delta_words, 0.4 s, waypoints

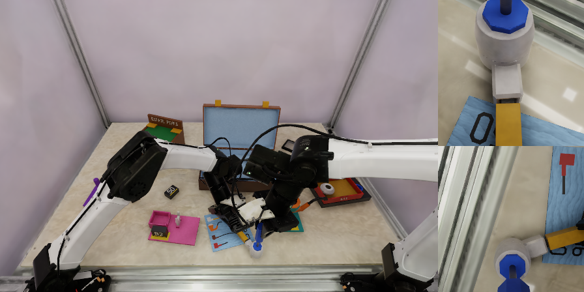R 113 505 272, -25 96 -12, -36 2 93, 21. L 60 617 340, 42 62 -66, -83 -3 -56, 13. Camera 638, 1 65 76, 100 -1 0

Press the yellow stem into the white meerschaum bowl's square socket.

R right 2 down 15 away 10 tipaway 2 cw 1 tipright 3 close 21 L right 10 up 5 near 16 tipnear 3 cw 1 tipright 3 close 13
